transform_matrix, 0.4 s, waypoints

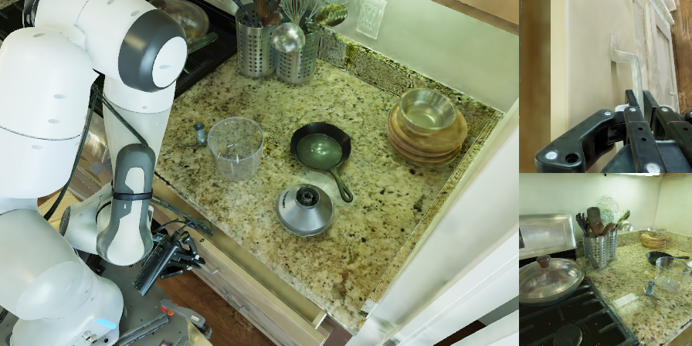R 242 -52 -108, 49 -48 -73, -83 2 -56, 11. Camera 60 -422 852, 42 38 -83, 67 -74 0
matrix: -0.287 -0.826 0.485 0.242 -0.878 0.024 -0.478 -0.052 0.384 -0.563 -0.732 -0.108; gripper: 0.011

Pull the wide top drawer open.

matrix: -0.280 -0.839 0.466 0.234 -0.877 0.026 -0.480 -0.050 0.391 -0.543 -0.743 -0.107; gripper: 0.000
